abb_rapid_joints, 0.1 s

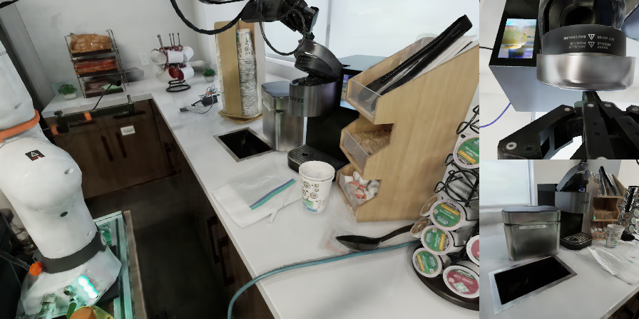R joints 27 -3 -21 -107 -2 146 -1, 701 66 414, 65 7 -76, -12 99 -1, 0. Camera 201 -553 482, 33 80 -49, 90 -43 -8
MoveAbsJ [27.4,-3.0,-21.5,-107.2,-1.8,145.7,-1.3], vmax, fine, tool0;
g_MoveTo 0.4;

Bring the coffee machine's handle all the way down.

MoveAbsJ [27.3,-6.4,-20.9,-112.7,-4.0,142.2,1.6], vmax, fine, tool0;
g_MoveTo 0.0;
